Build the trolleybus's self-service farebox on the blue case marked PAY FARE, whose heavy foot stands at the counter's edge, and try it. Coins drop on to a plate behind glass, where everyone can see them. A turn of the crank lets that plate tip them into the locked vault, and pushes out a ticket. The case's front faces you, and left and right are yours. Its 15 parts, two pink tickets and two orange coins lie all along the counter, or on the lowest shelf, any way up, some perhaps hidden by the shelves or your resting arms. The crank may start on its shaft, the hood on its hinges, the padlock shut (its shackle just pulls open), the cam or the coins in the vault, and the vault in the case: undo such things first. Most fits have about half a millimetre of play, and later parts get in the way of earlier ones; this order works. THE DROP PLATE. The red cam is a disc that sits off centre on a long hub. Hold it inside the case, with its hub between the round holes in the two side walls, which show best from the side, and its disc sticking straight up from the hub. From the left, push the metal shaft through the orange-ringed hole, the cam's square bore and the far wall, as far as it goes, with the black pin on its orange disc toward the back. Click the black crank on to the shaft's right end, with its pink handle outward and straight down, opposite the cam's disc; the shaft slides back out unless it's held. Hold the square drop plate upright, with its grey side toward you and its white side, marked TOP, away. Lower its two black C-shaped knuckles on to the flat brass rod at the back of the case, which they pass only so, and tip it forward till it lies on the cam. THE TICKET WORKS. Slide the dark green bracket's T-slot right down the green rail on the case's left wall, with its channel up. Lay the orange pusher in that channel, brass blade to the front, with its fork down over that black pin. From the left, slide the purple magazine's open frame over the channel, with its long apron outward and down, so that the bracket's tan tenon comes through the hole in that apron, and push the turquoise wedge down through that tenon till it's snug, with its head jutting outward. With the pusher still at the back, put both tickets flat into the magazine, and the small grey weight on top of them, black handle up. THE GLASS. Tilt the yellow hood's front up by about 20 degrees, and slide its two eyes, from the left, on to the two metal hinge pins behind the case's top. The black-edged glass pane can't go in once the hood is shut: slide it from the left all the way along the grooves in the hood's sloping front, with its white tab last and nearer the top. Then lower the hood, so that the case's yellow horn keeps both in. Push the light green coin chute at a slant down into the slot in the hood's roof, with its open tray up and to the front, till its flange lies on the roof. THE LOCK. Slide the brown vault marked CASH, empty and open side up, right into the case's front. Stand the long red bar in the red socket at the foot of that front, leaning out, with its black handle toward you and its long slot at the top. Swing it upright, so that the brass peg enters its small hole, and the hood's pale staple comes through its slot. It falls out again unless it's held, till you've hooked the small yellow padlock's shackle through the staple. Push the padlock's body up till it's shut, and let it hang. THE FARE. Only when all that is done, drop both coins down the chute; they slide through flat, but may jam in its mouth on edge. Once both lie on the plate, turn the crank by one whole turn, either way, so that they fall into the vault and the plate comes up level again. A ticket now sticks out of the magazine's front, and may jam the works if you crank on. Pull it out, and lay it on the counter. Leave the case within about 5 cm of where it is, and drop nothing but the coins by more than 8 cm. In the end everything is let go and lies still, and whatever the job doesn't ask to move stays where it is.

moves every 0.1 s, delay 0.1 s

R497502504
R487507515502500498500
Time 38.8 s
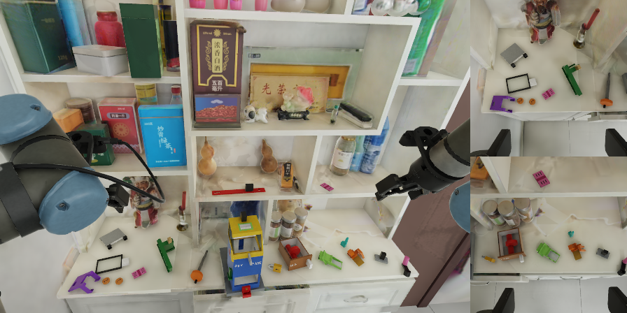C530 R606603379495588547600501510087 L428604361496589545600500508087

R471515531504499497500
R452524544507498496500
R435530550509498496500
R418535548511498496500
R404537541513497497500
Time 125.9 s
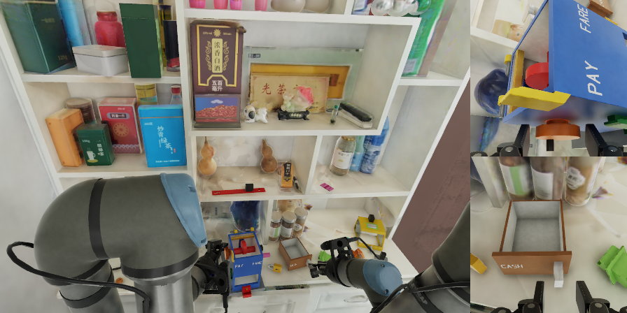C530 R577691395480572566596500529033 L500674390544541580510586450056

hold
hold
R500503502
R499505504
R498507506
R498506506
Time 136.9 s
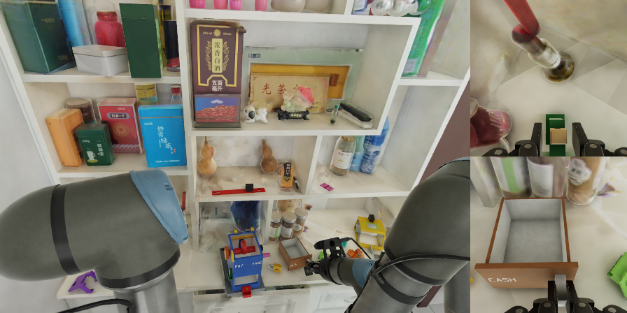C530 R576698401480572567596500529011 L436687430509587549558535427032

hold
hold
hold
L500500500500500500468
L500500500500500500468
L500500500500500500470
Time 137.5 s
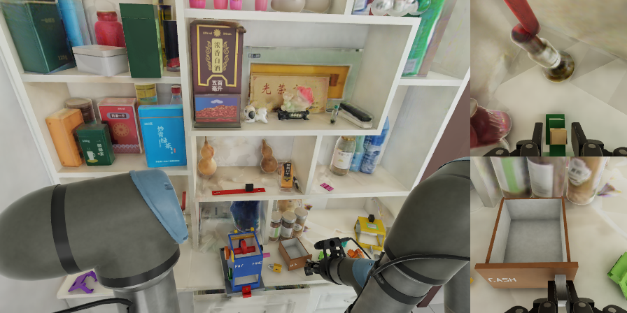C530 R576698401480572567596500529011 L436687430509587549558535427023

L500500500500500500484
L500500500500500500483
L501500500500500500483
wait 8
R500498499
R498494497500499499490
R496487494500498498490
R493479491500497498490
R493474487499496498490
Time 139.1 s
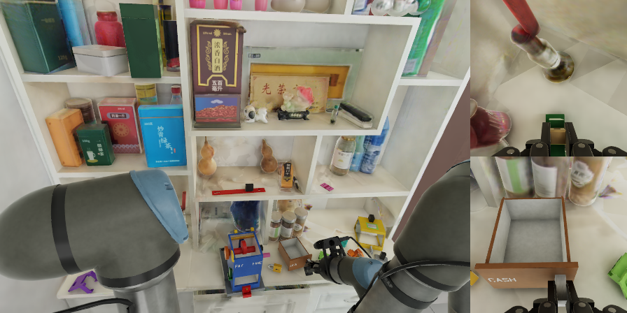C530 R575696400480572566595499530011 L436687430509587549558535427016

R493470483499495497490
R495469478499495497490
R497469475500495496490
R500471472499495496490
R503473470499494496490
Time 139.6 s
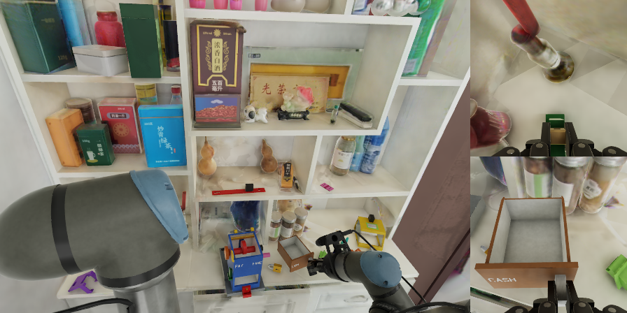C530 R573683390479575563593494537011 L436687430509587549558535427016

R506477468499494496490
R509482468500494496490
R510486469500494496490
R512491472500494497490
R511494475500495497490
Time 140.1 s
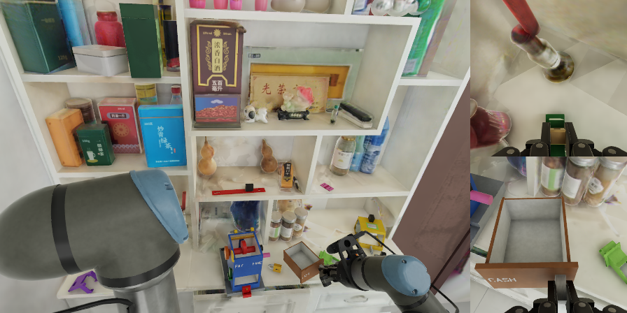C530 R576674376478577560588489546011 L436687430509587549558535427016

R511498479500496497490
R509499483500497497490
R508501488500497498490
R504501493
R502501497
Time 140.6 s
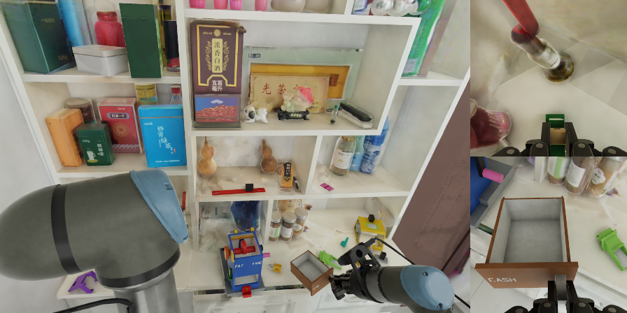C530 R581674368478578559585485551011 L436687430509587549558535427016

hold
hold
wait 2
R497501498
R487504494498499500490
R474508488495498500490
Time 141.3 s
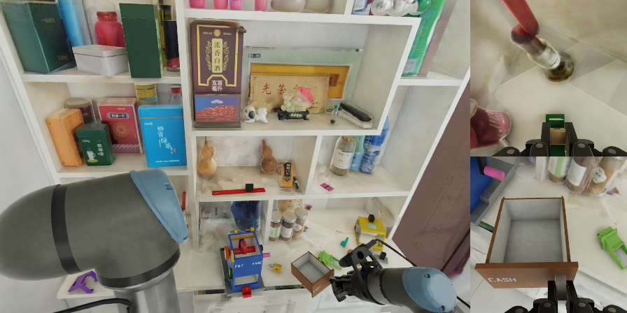C530 R580674367478578559585485551011 L436687430509587549558535427016

R462512482493497499490
R455513475492496498490
R451514469493496498490
R452512464494496497490
R454511461496496497490
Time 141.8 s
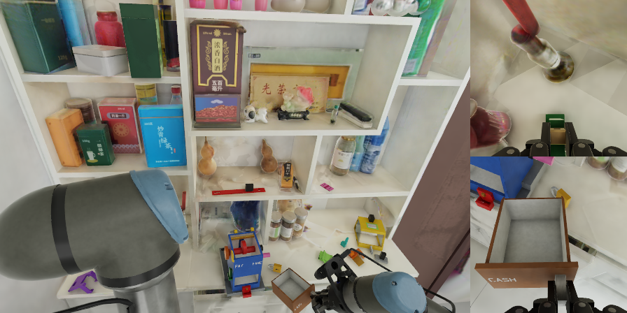C530 R563680357477584549581489557011 L436687430509587549558535427016

R459508461497496496490
R465507464499496497490
R473504469500496497490
R480503475501497498490
R488500484
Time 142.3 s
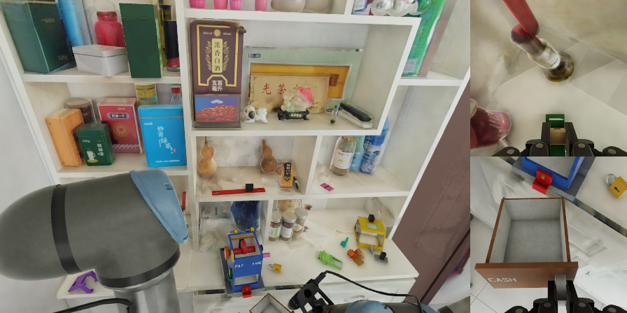C530 R548684340479587545577486562011 L436687430509587549558535427016

R494500493
R498499499
hold
hold
hold
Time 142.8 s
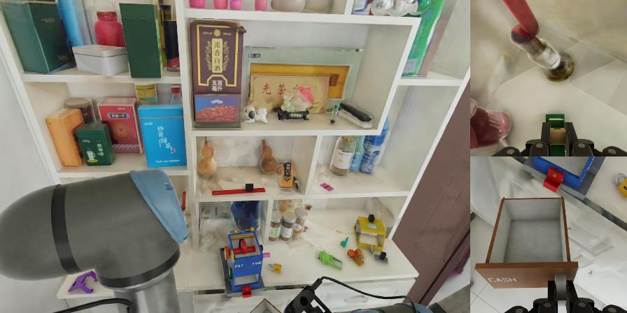C530 R546684337480587545577485563011 L436687430509587549558535427016

R498500501501501501490
R494502504502504501490
R489506508505509503490
R486510512508514504490
R483511515510517507490
R481512516511518508490
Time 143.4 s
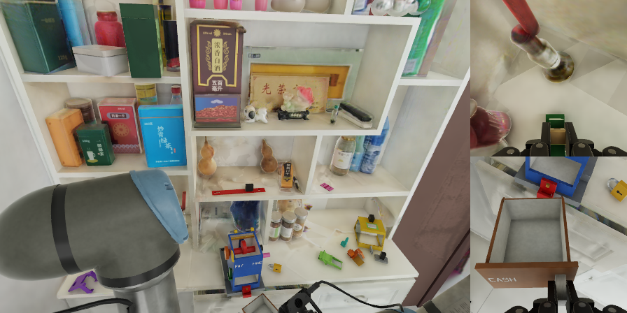C530 R541686340482582554584485552011 L436687430509587549558535427016

R481513516512518510490
R482512514513516511490
R485511512512514512490
R487508509510511512490
R490507507508508510490
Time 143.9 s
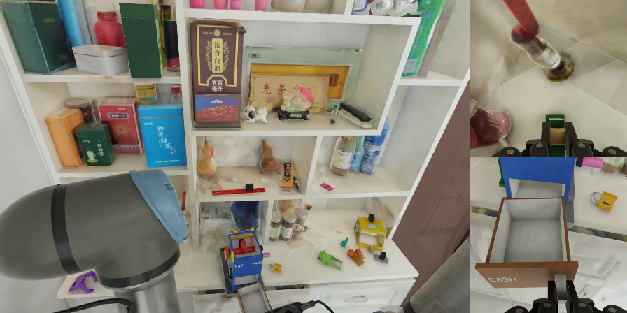C530 R533691347485568572596494526011 L436687430509587549558535427016

R494504505505505506490
R498502502502502502490
hold
hold
hold
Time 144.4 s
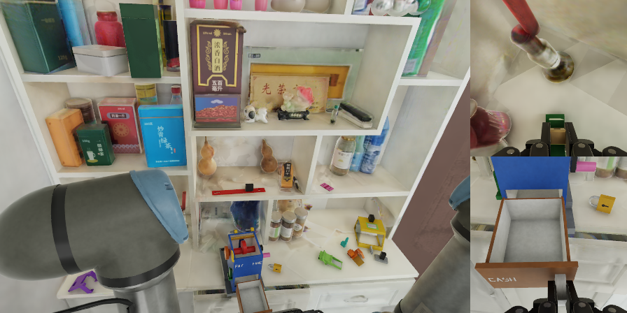C530 R531692348484563576598500520011 L436687430509587549558535427016

hold
R499500501501500501490
R499501502
R499501505
R499501507
R500500506
R500500505
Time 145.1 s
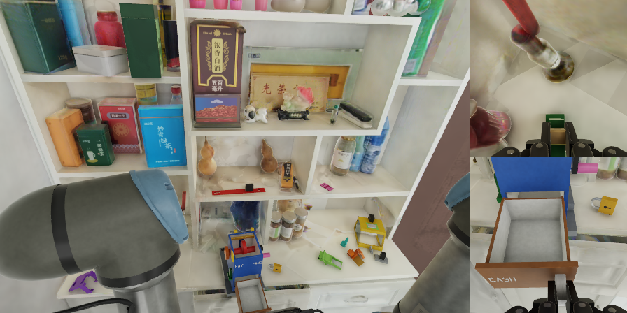C530 R530693350484562577598501520011 L436687430509587549558535427016

R499499505
R499500506
R499502504
R500503502
R500503502
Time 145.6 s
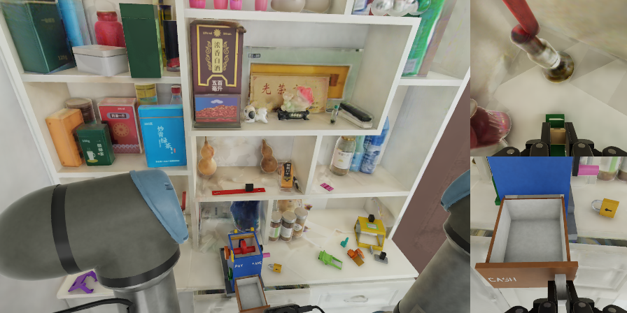C530 R530693352484562577598501520011 L436687430509587549558535427016

R501498502497501499490
R501495502494501499490
R500492501492500499490
R500492502492500499490
R500495502495500499490
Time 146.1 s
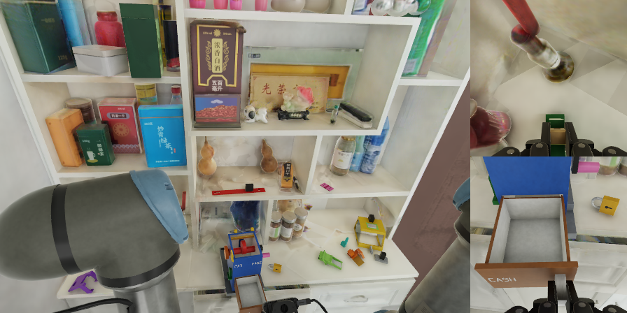C530 R530691352485567572598501520011 L436687430509587549558535427016

R500498502
hold
hold
hold
hold
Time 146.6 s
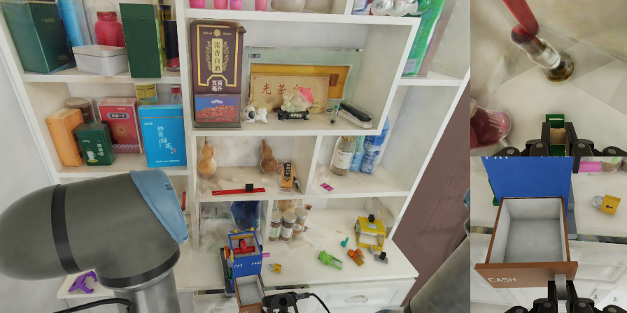C530 R530691353485570570598501520011 L436687430509587549558535427016

R500500506
R498499511499501500490
R497499514
R496499513
R496500514
R496500515
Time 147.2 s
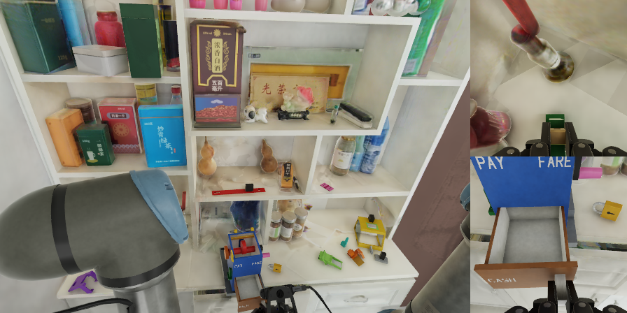C530 R529690358486570570598501519011 L436687430509587549558535427016

R496500516
R497500515
R498500510
R498500509
R498500509
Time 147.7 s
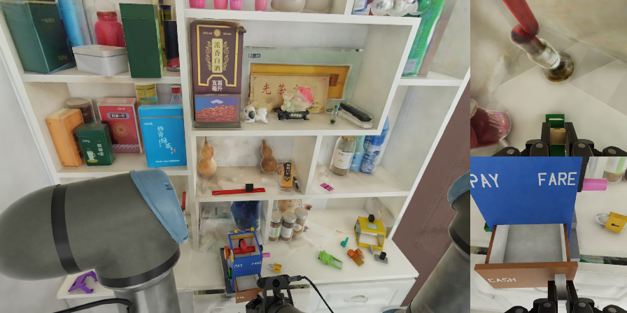C530 R527690364486570570598501519011 L436687430509587549558535427016

R498500510
R498500509
R498500509
R498500509
R498500507
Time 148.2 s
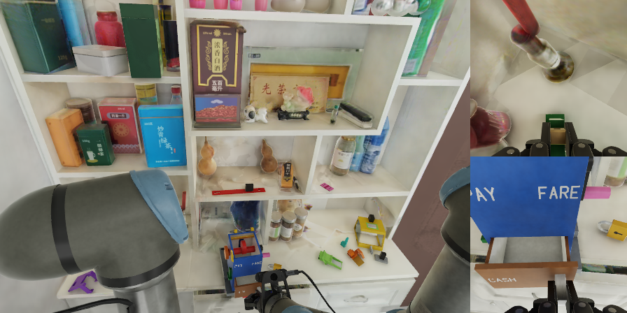C530 R526690368486570570598501519011 L436687430509587549558535427016

R498500506
R499500506
R499500506
R499500505
R499500505
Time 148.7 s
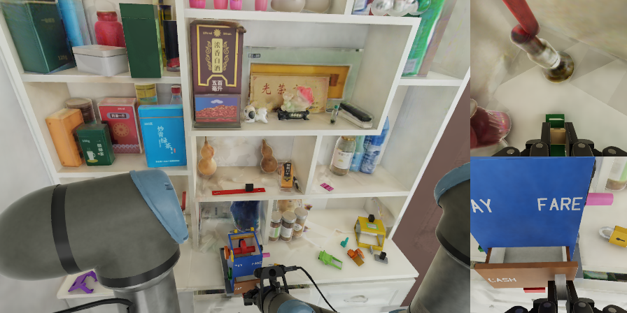C530 R526690371486570570598501519011 L436687430509587549558535427016

R499500504
R499500504
R499500503
R499500503
R499500503
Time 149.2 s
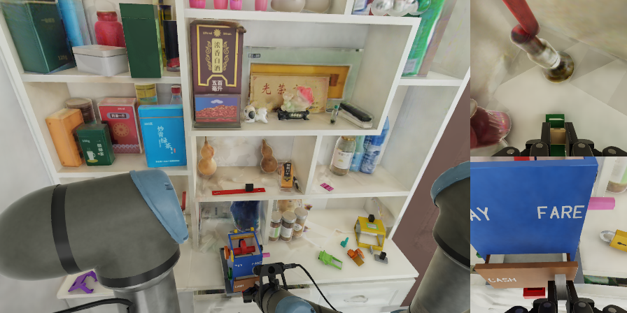C530 R526690373486570570598501519011 L436687430509587549558535427016

R499500503
R499500503
R499500502
R499500502
R499500502
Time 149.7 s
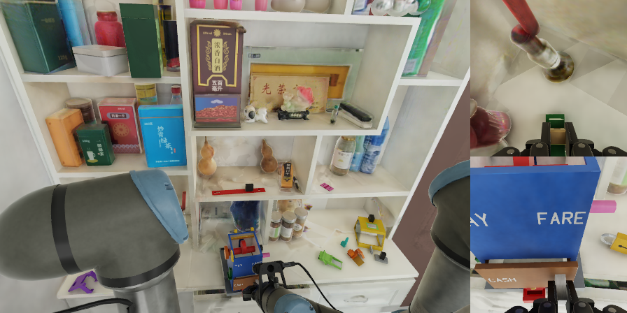C530 R525690374486570570598501519011 L436687430509587549558535427016

R499500503
R499500503
R499500503
R499500502
hold
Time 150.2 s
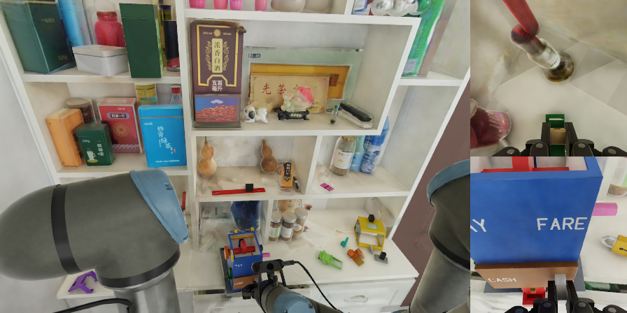C530 R525690375486570570598501519011 L436687430509587549558535427016

hold
hold
hold
R500500501499501500518
R500500501499501500518
R500500500500501500518
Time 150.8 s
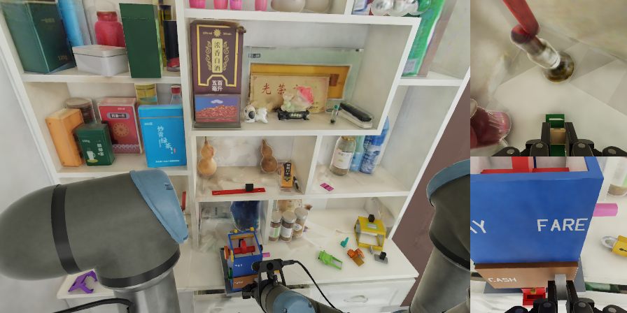C530 R525690375487571569598501518016 L436687430509587549558535427016

R499500499500500501509
hold
hold
hold
hold
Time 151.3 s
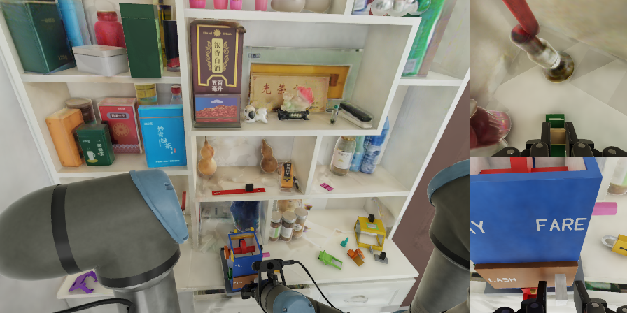C530 R525690375486571569598501518029 L436687430509587549558535427016

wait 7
R500497496498501502500
R502491485493503507500
R505483470487506513500
R511479458481508517500
R515480454479509518500
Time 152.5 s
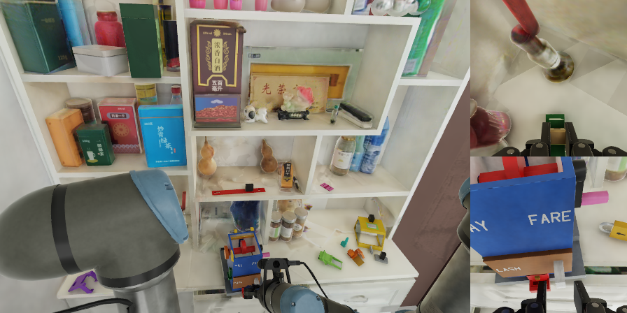C530 R526687368482576562598513512029 L436687430509587549558535427016

R516484458481509515500
R513491470487507510500
R507496485494503504500
R503500496
hold
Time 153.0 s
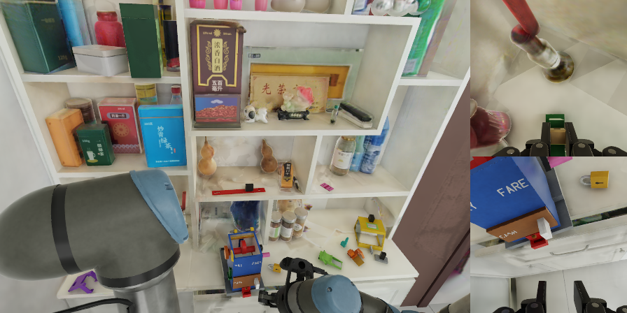C530 R531681355474585547595531498029 L436687430509587549558535427016

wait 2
R502500503500502500500
R509500515500507498500
R520500532500514496500
R532501549499521494500
R545502561499527493500
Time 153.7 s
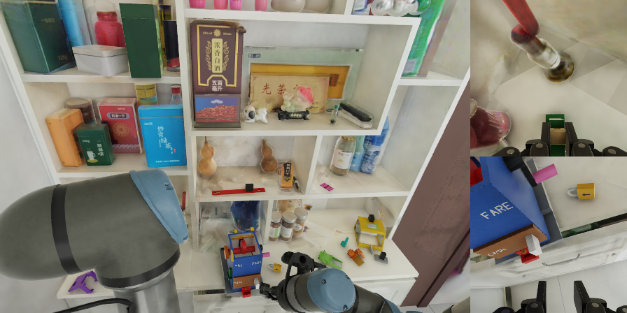C530 R536681362482585549595528487029 L436687430509587549558535427016

R559504569498531492500
R573506572498534491500
R586509571497536490500
R595511565497536490500
R602513557496535491500
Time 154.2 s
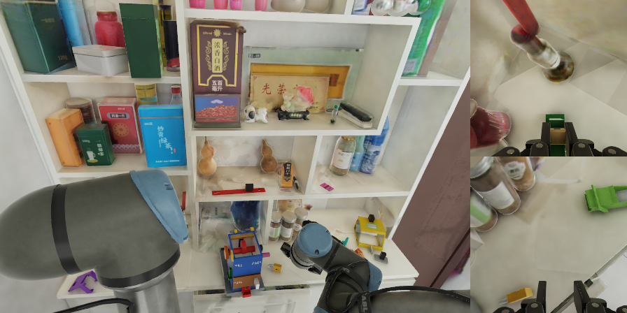C530 R566684393519587546579514441029 L436687430509587549558535427016

R602514546496533492500
R598515534496530493500
R586514523496525494500
R568512514496519496500
R543507507498512497500
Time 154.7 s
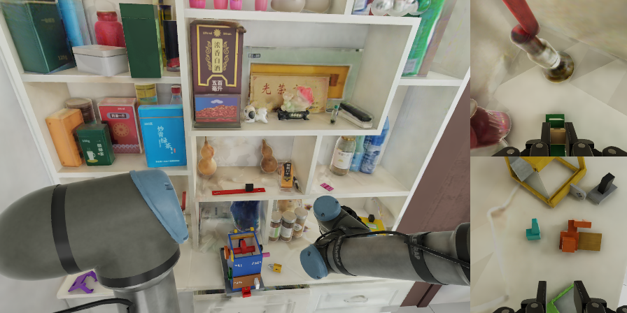C530 R608690412546585525545502411029 L436687430509587549558535427016

R519503502499505499500
R504501500
hold
hold
hold
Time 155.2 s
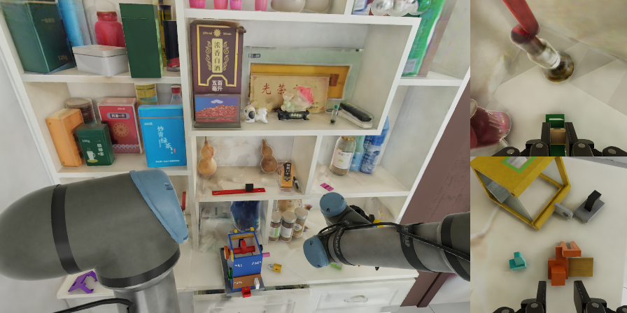C530 R616691413549585520538500408029 L436687430509587549558535427016

R502504501
R504506502
R505508502
R505508501
R504508501
R504507501
R504506500500501499500
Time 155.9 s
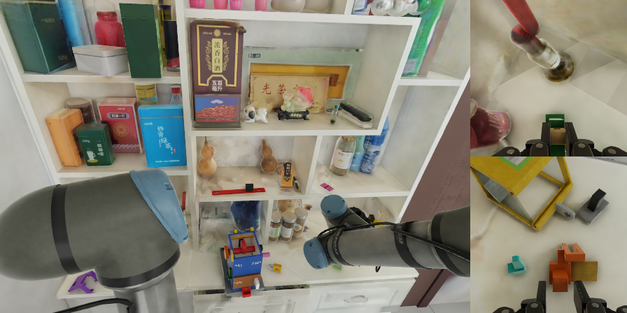C530 R618694414549585521538500408029 L436687430509587549558535427016

R504505500
R503504500
R502503501
R502503500
R503504500
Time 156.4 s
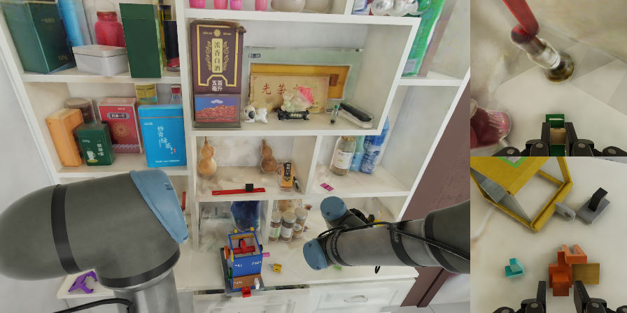C530 R619696415550584520537500407029 L436687430509587549558535427016

R503503500
R503503500
R502503500
R502503500
R502503500
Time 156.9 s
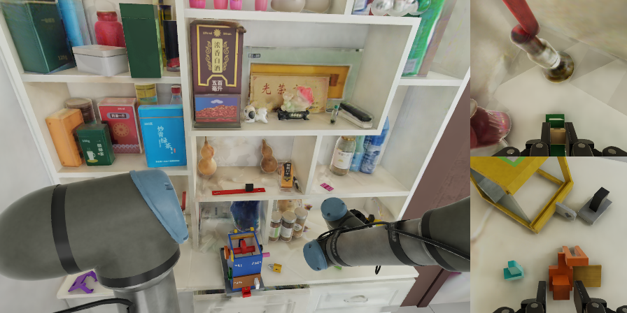C530 R619697415550584520537500407029 L436687430509587549558535427016

R503503500
R502503500
R503503500
R502503500
R502503500
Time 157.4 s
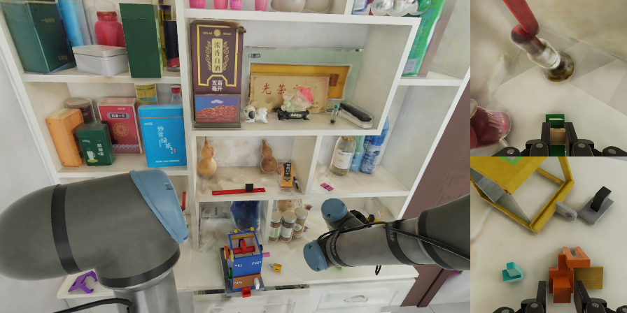C530 R620698415550584520537500407029 L436687430509587549558535427016

R502503500
R502502500
R502502499
hold
hold
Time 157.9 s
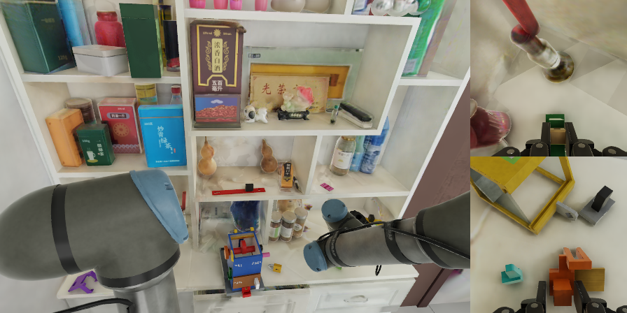C530 R620699415550584520537500407029 L436687430509587549558535427016

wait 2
R501500500500500500470
R500500500500500500470
R500500500500500500471
R500500500500500500483
R500500500500500500483
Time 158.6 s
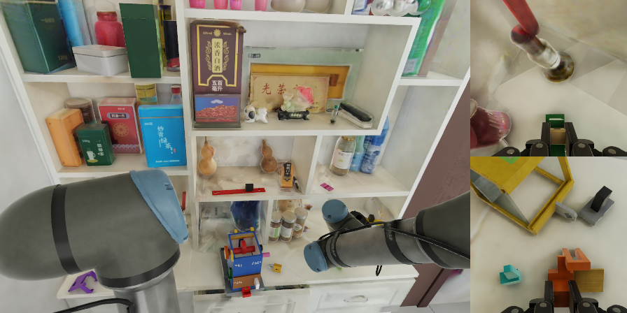C530 R621699415550584520537500407017 L436687430509587549558535427016

R500500500500500500483
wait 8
L501496492500499499490
L505486471498494495490
L511475446496488491490
L517472430494483488490
L519477432495484488490
L515487451496488491490
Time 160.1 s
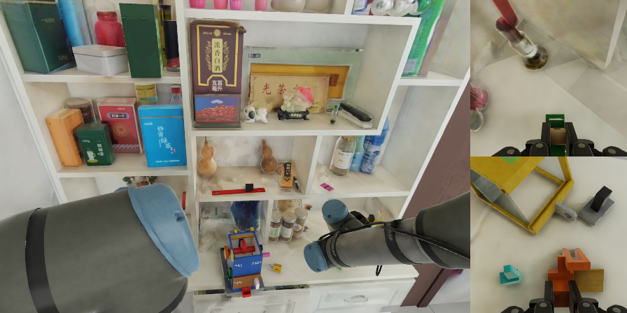C530 R621699415550584520537500407017 L441679411512588546572524435016

L507494477498495496490
L502499494
hold
hold
hold
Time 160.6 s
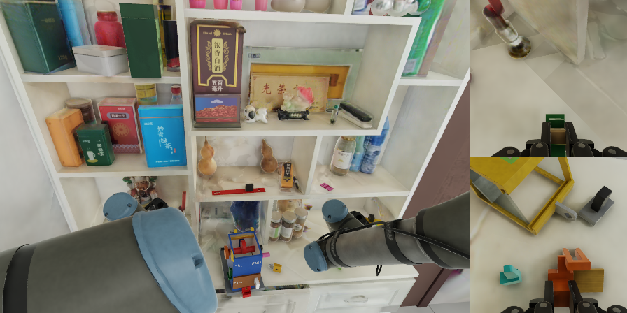C530 R621699415550584520537500407017 L444677402514589544578518440016

L500500499500499499490
L502501497498496496490
L505504492496492492490
L508505488493487487490
L510506484490484483490
L513506480487480480490
L515505478485477478490
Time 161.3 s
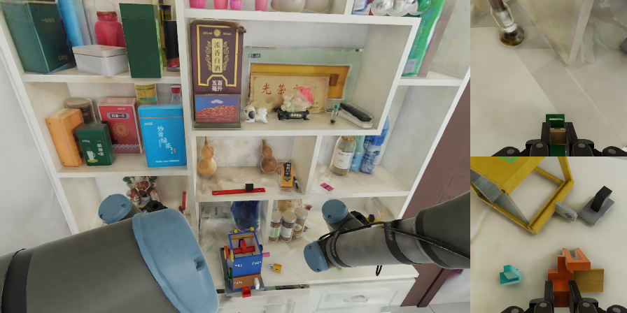C530 R621699415550584520537500407017 L447679398523589539588498453016

L517503476483474476490
L519501475481472475490
L521498474479470474490
L522495475477469474490
L522493475476469474490
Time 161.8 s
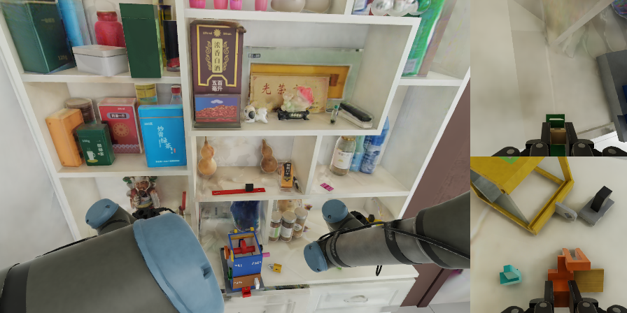C530 R621699415550584520537500407017 L456680387543586528589455500016

L522490477475470475490
L520487480475470476490
L519486482475472477490
L517485485476474479490
L516486487477477481490
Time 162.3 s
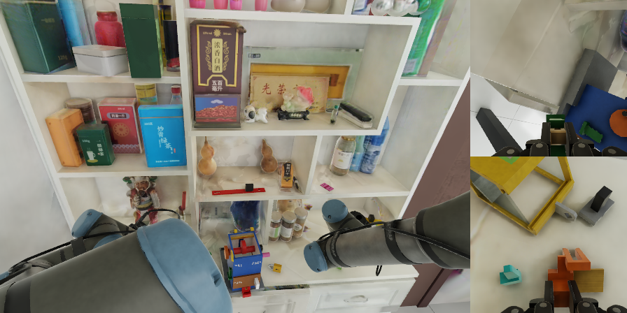C530 R621699415550584520537500407017 L465675377564574522553437557016

L513486490480480484490
L510488493484484487490
L507491495488489490490
L505495497492493494490
L502497498496497497490
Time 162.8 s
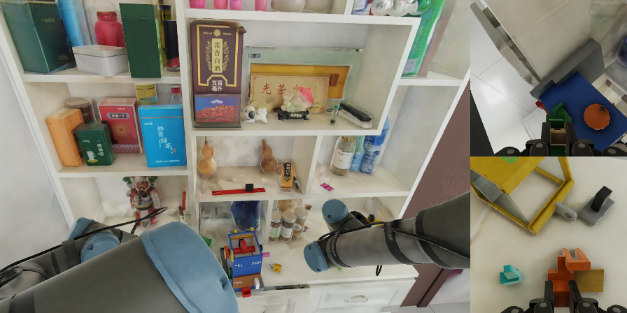C530 R621699415550584520537500407017 L470670374574564521522448582016

hold
hold
hold
hold
L503501501497498497490
L512503502489493490490
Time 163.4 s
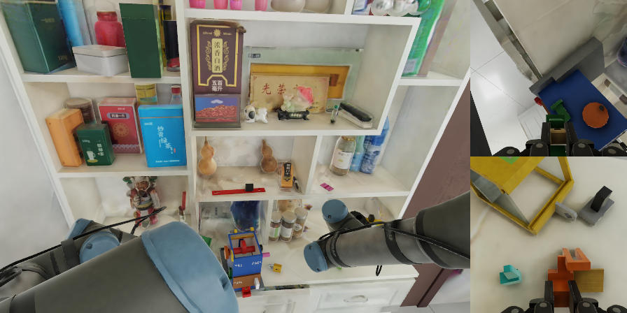C530 R621699415550584520537500407017 L471670373575563521519449584016

L523506503478487481490
L531508504469483475490
L531509505465483474490
L526508505467485477490
L517505504476490484490
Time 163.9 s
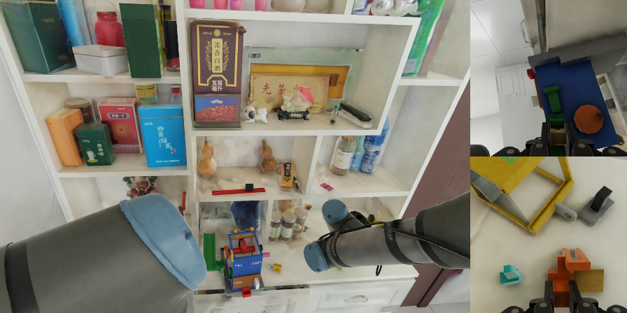C530 R621699415550584520537500407017 L481672375588544518488484598016

L508502501488495493490
L503500500497499498490
hold
hold
hold
